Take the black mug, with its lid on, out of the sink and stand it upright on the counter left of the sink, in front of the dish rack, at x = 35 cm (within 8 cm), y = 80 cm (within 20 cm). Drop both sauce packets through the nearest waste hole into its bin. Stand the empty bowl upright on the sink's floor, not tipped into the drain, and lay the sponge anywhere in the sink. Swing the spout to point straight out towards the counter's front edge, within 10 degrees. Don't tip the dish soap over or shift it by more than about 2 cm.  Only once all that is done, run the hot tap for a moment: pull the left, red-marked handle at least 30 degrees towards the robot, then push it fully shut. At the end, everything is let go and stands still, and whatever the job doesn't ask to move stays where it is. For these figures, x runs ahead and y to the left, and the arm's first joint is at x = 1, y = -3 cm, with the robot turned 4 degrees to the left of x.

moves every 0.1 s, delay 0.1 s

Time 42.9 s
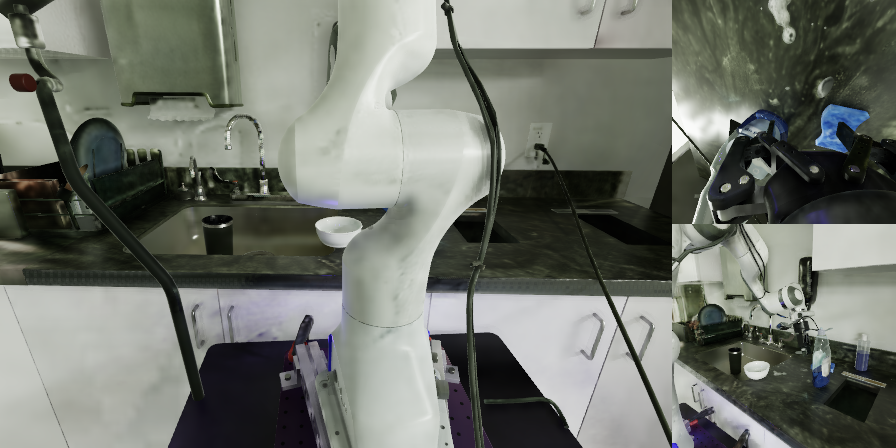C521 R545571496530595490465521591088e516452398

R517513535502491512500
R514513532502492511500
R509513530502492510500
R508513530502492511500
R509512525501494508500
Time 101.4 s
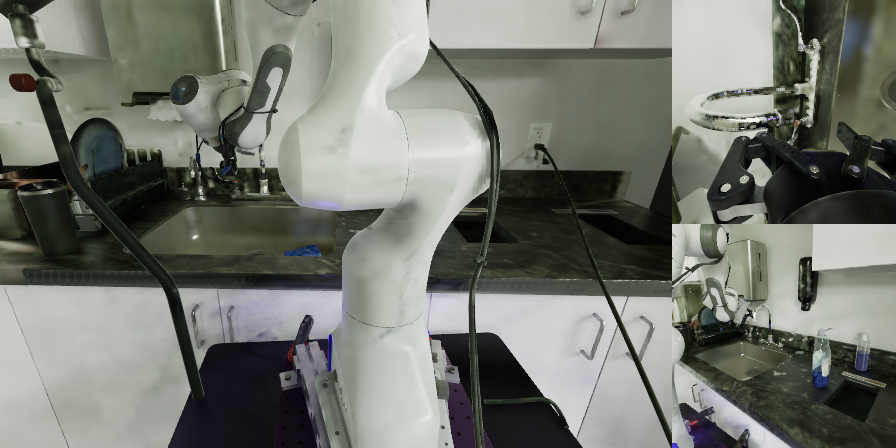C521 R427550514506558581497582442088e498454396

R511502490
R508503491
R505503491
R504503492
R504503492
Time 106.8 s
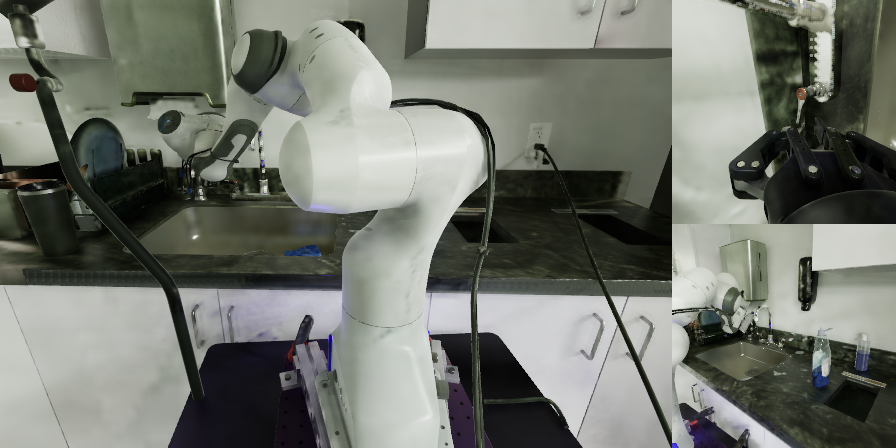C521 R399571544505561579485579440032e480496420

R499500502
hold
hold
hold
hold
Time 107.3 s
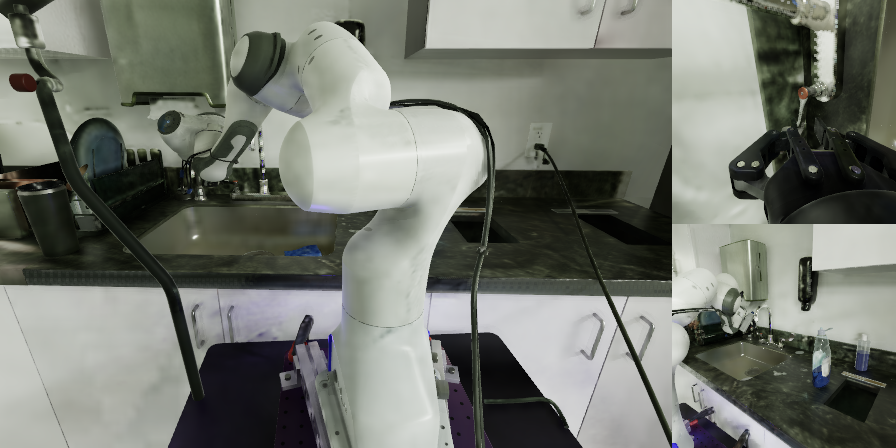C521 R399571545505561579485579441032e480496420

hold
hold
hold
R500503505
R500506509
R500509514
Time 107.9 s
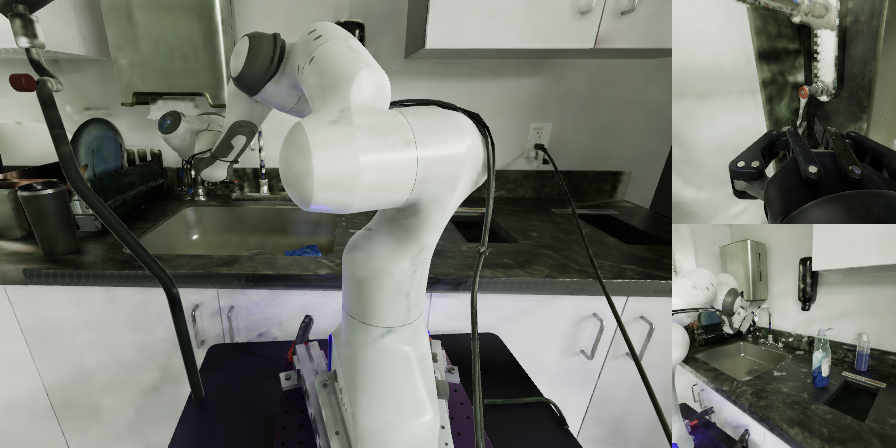C521 R399571545505561579485579440032e479498420

R499512516
R498513518
R498513518
R497512517
R498511515
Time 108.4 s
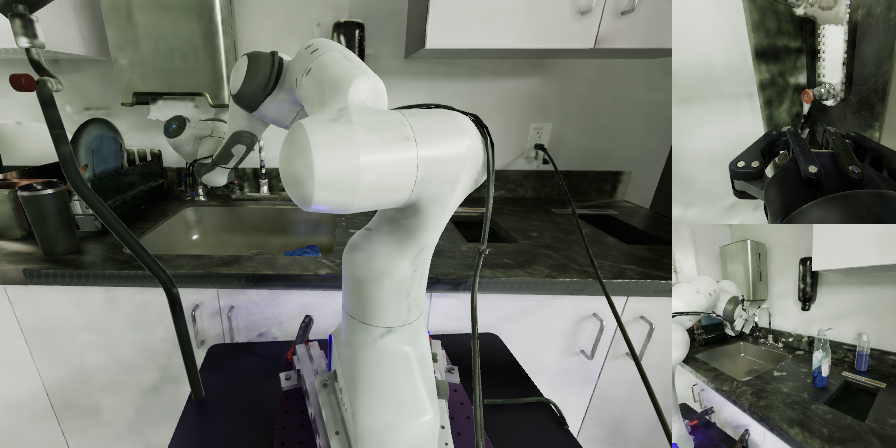C521 R399576551505561579486579440032e478505421

R498511513
R498511512
R498508508
R499504506
R499502503
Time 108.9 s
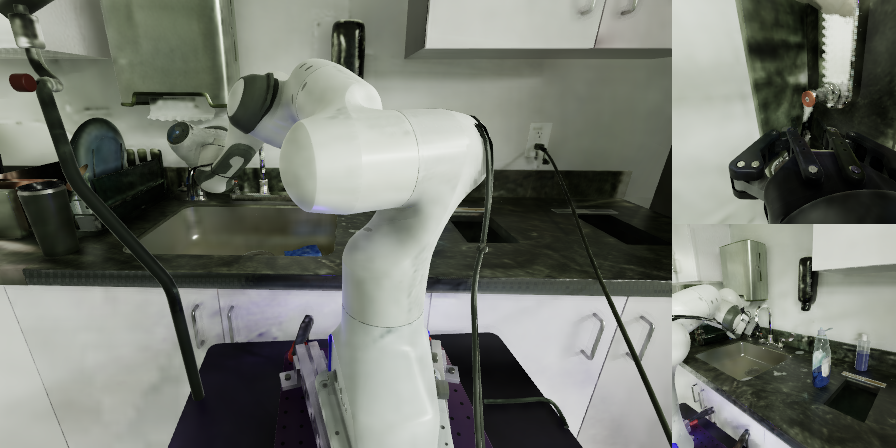C521 R399579554505560580486579441032e476513421

R500500502
R499501496500500500500
R498503491499499499500
R498505485499498498500
R498506481499497497500
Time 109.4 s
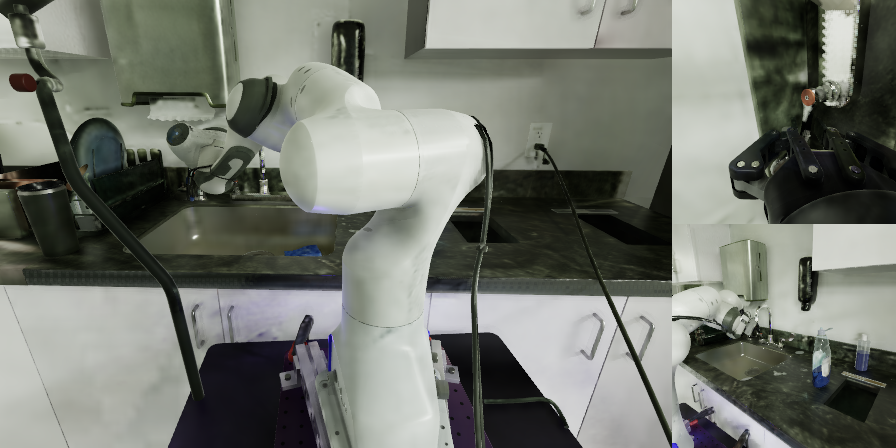C521 R398580554504560580486579441032e475514421

R500506477499495495500
R500507473499493494500
R501508469499490492500
R503510467498488491500
R506510466498485489500
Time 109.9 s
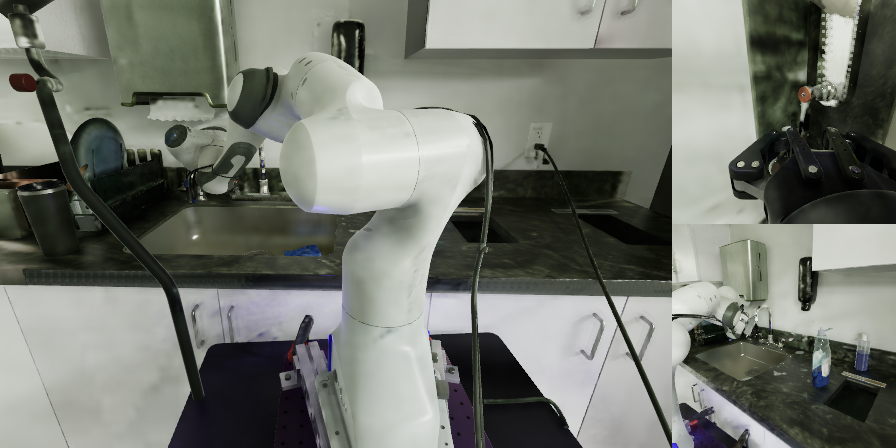C521 R398579551503559581497581441032e477508421

R510511465498483486500
R513511465497481483500
R517511465497480482500
R517507466498483484500
R517504466499485488500
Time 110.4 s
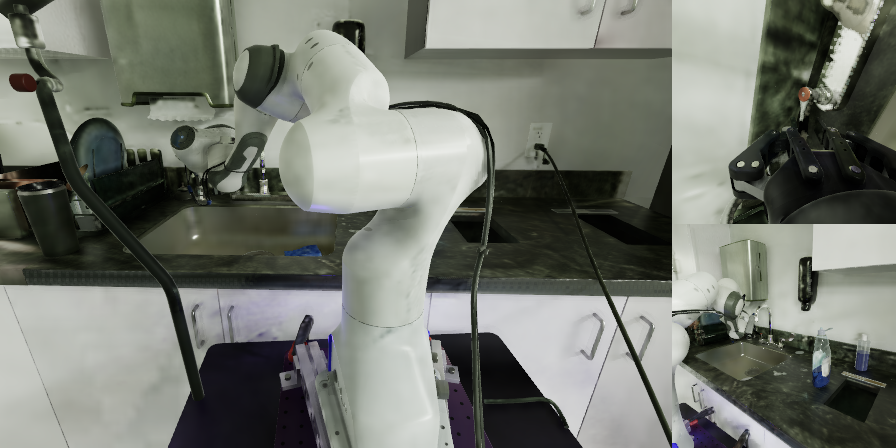C521 R399578546496558581523580444032e481498421

R515498466501489491500
R513493466502491494500
R509492464503492497500
R505493463503493498500
R504495465503494499500
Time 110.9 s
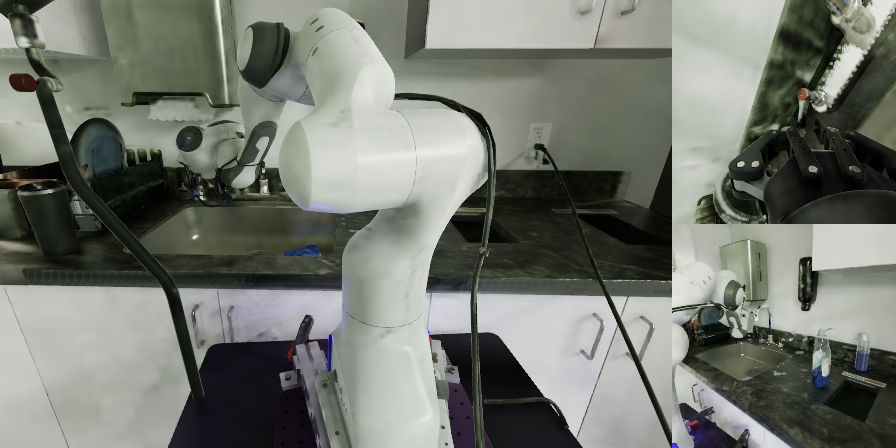C521 R401575540490555583535580452032e484490419

R502498467502495500500
R501501471502496500500
R501501475502497500500
R502499479503498500500
R503497482503498500500
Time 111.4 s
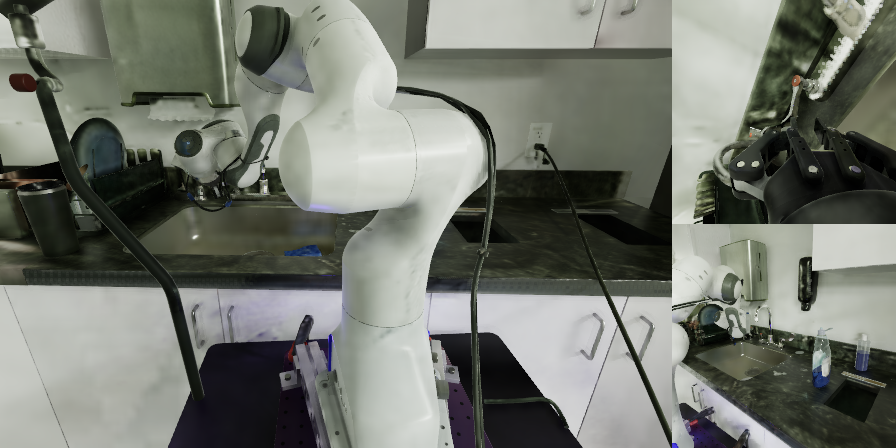C521 R398577533486553583538581455032e484485417

R504495483504498500500
R506494485503499500500
R508494488
R509493490
R510493491
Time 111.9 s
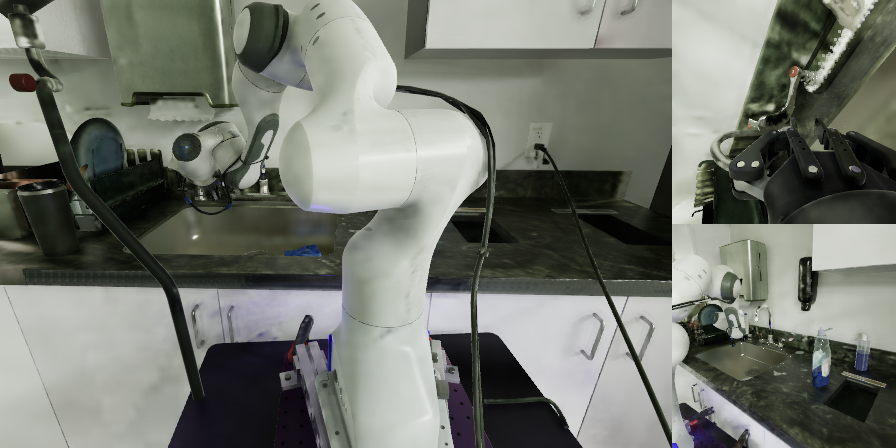C521 R397577531484552584539581457032e483484417

R510494491
R510494491
R509496491
R507499492
R504503493
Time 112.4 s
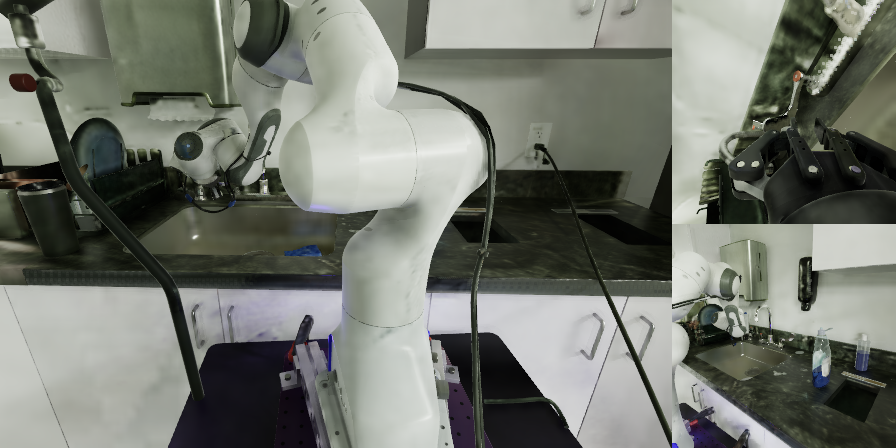C521 R399574530484550585539582458032e484482416

R502505495
R500505498
R499504501
R498502502
R498501502
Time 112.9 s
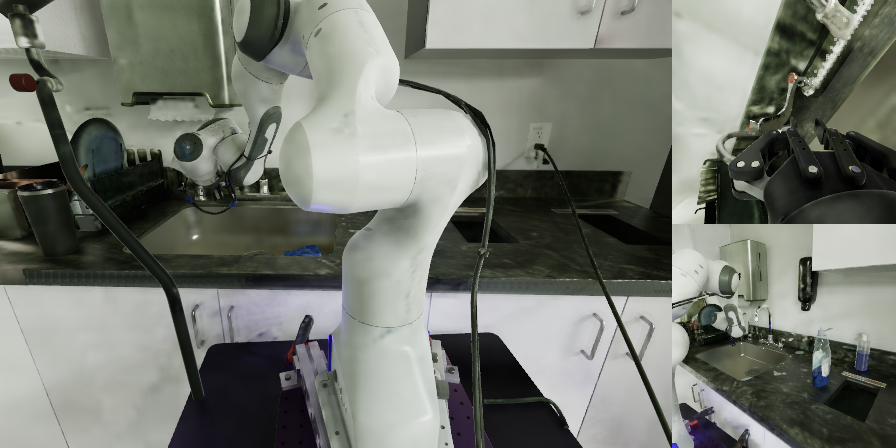C521 R400575528485551585539582458032e484480415

R497501502
R497501502
R498501502
R498501503
R498501503
R498501503
R498501503
R494501507
R490501511
R487501515
R485502517
R486503518
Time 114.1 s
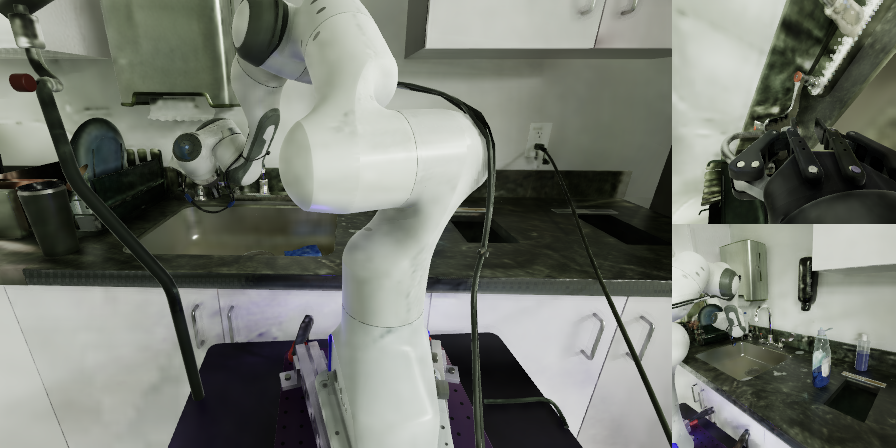C521 R397574532484549586538583459032e483483416

R487504519
R488504519
R488504520
R489503521
R490503522
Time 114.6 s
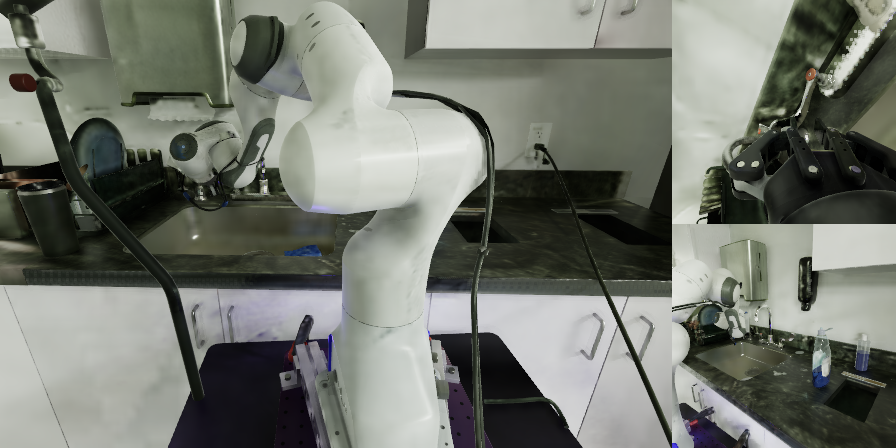C521 R394574538486549586539583459032e481490418

R492503523
R494503522
R495503519
R496503517
R498503515
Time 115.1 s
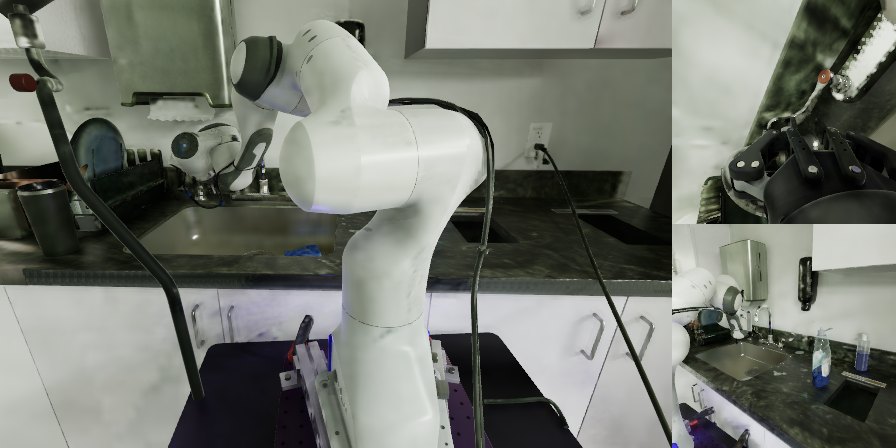C521 R392575545486549586539583459032e480497420

R499503514
R500503512
R501503511
R501504512
R502504511
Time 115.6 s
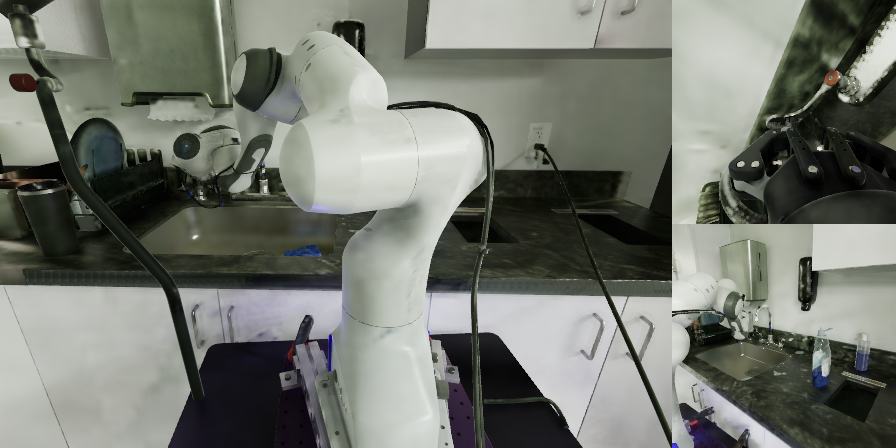C521 R392575548485549586539583460032e479502421

R502504509
R502503507
R502502505
R503501505
R504501505
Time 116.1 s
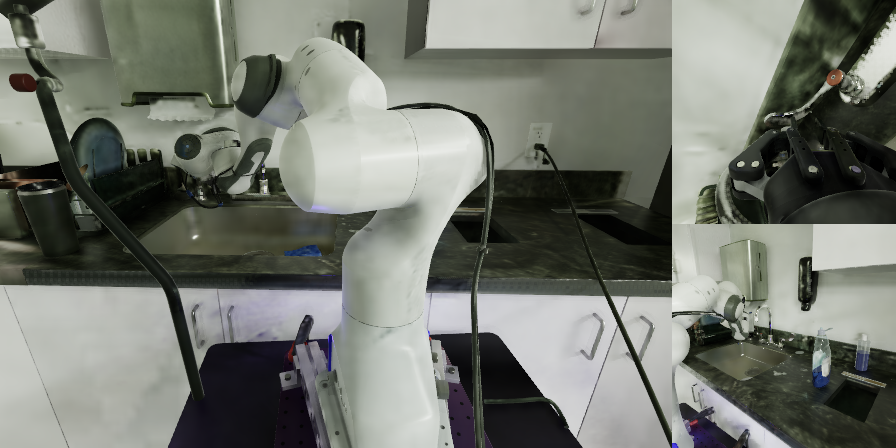C521 R391576549485550585539583459032e479504422

R505500505
R505500505
R506500505
R506500505
R506500505
R506500505
R506500505
R506500505
R506498494
R506496483
R508492473501501499520
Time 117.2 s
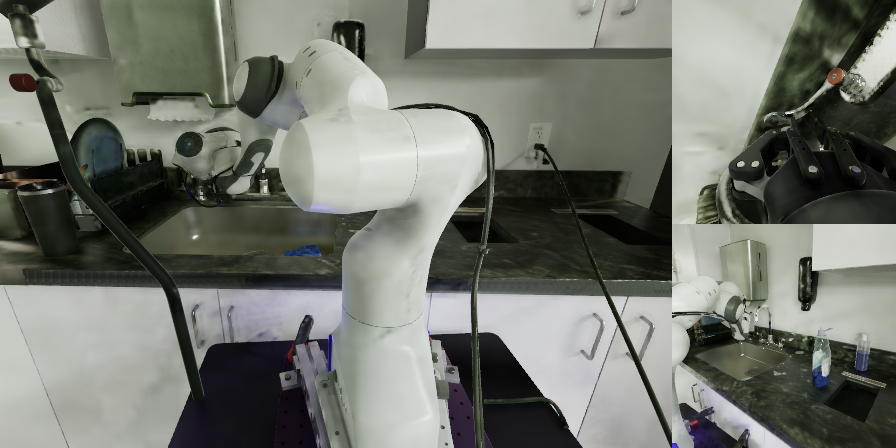C521 R391576548484551584538582458032e480503422

R509488465501501499520
R510485465501501498519
R514482465501501498524
R517480466501501498518
R519481465501501498535
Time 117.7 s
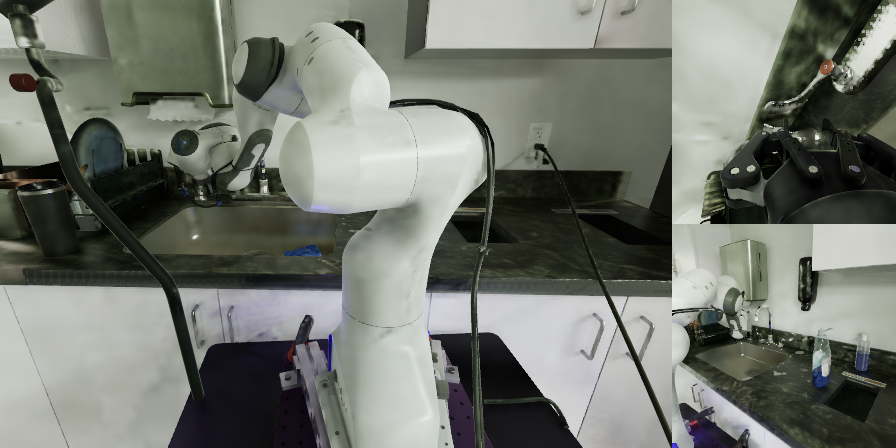C521 R390573541482551584537583458066e481495420

R520482465501501497522
R519486471501501497518
R517490478501501497505
R516494483502501498500
R514496487
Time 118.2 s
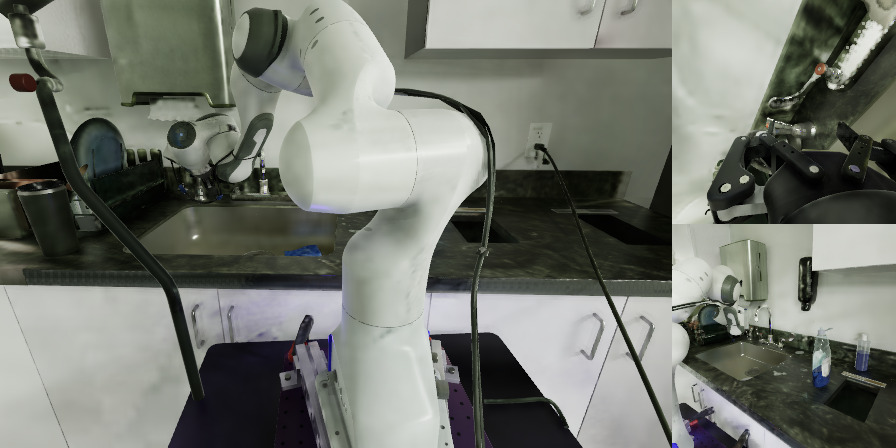C521 R392569535483552584539582458088e483486417

R513497488
R511496489
R509497488
R507500488
R504504489
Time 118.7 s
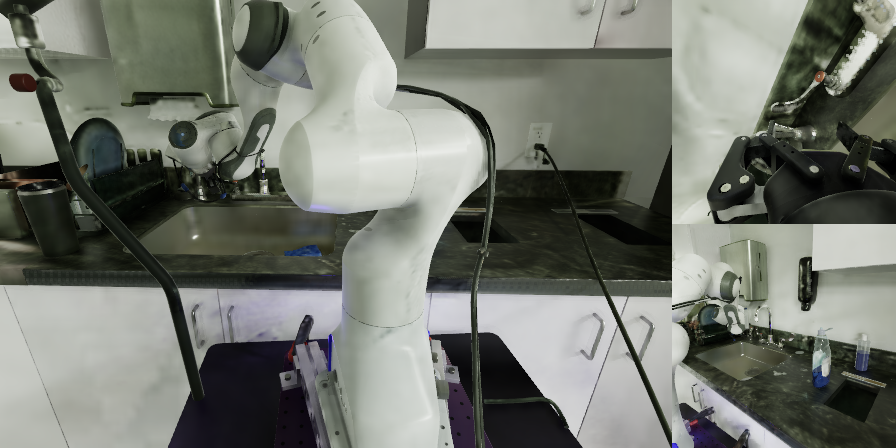C521 R395567535484549586538583459088e483483416

R502508491
R500508495
R498506498
R497503501
R497501502
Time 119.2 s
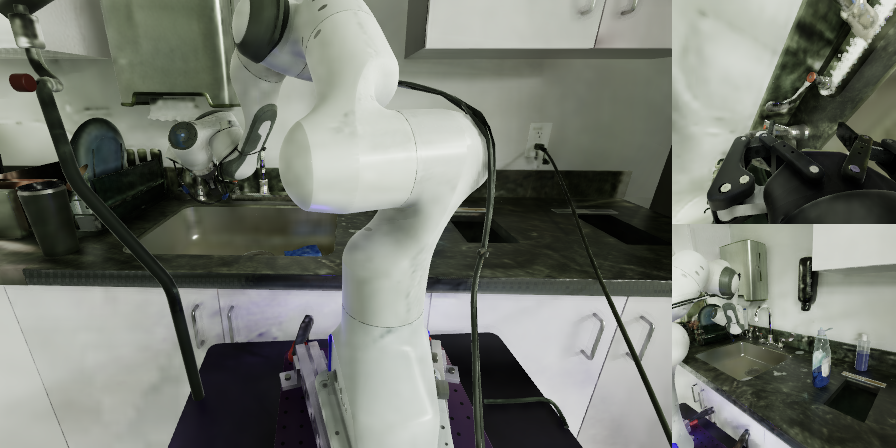C521 R396568532484551585539582458088e484481415

R497500502
R497500503
R497500503
R497500503
R497500503
R498501503
R498501503
R498502502
R499503501
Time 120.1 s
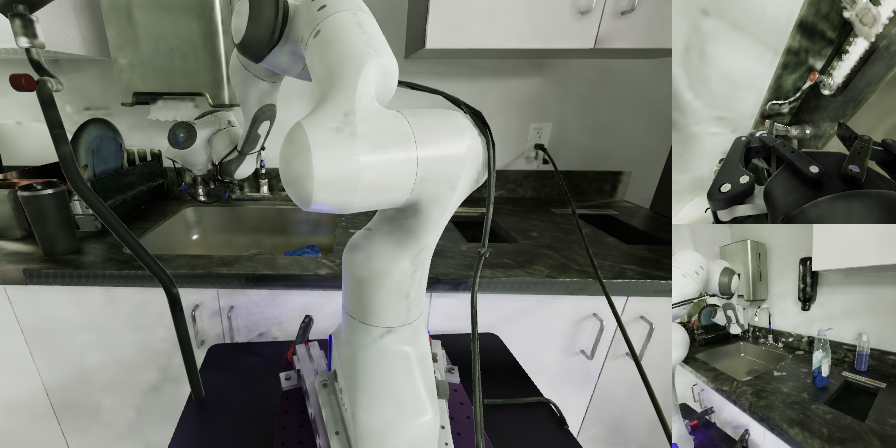C521 R395568532484550585539582459088e483481415

R499503501
hold
hold
hold
hold
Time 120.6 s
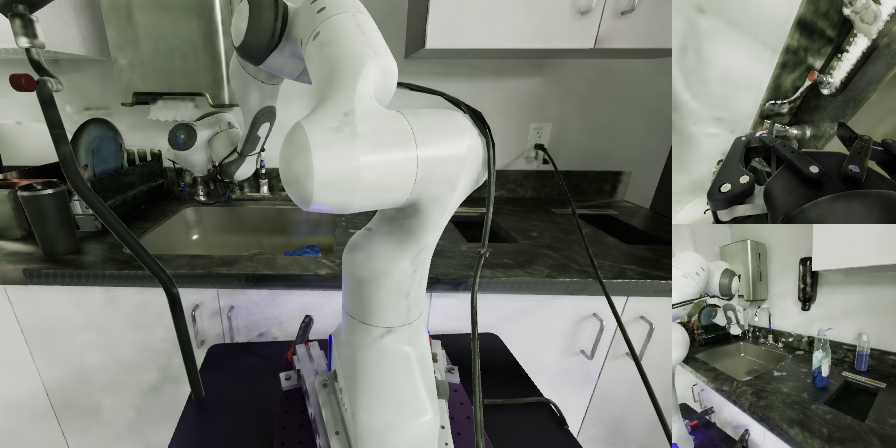C521 R395569533484550585539582459088e483482415

hold
hold
hold
hold
hold
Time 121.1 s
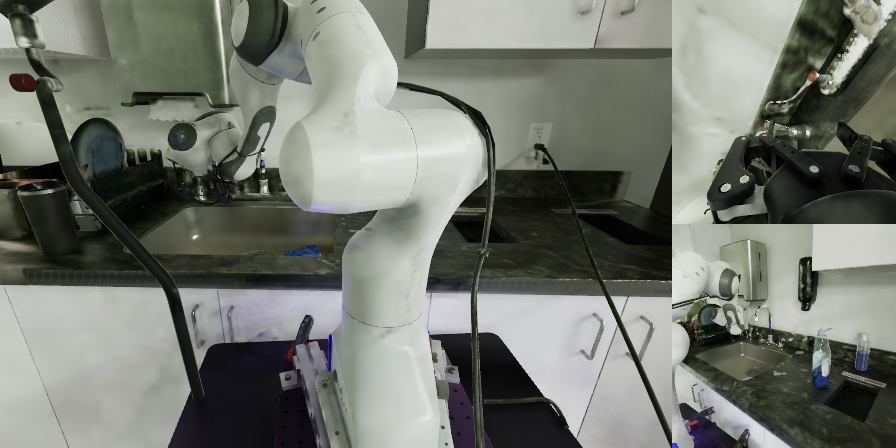C521 R395569533484550585539582459088e483482415

hold
hold
hold
hold
hold
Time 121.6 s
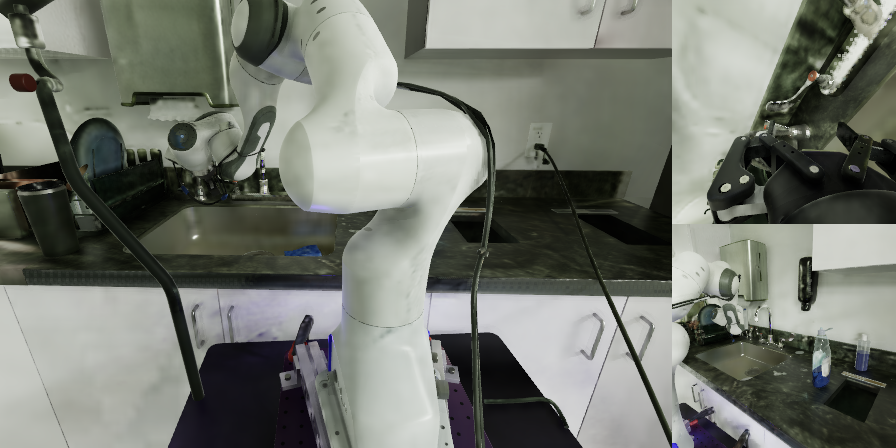C521 R395569533484550585539582459088e483482415

hold
hold
hold
hold
hold
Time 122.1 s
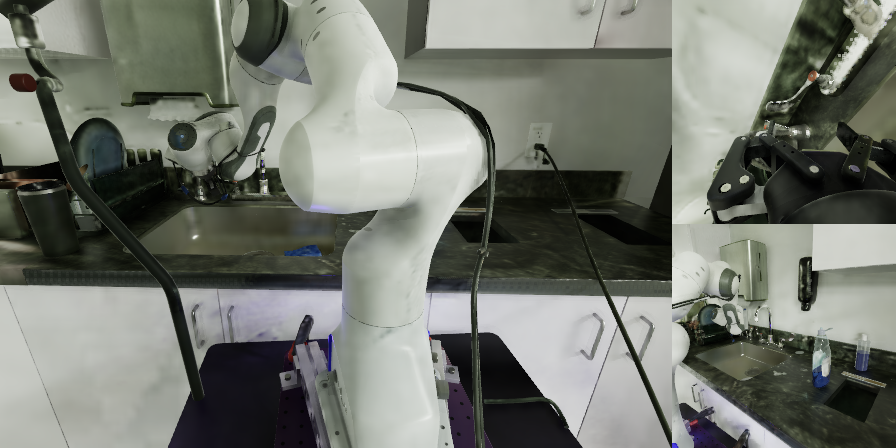C521 R395569533484550585539582459088e483482415

done
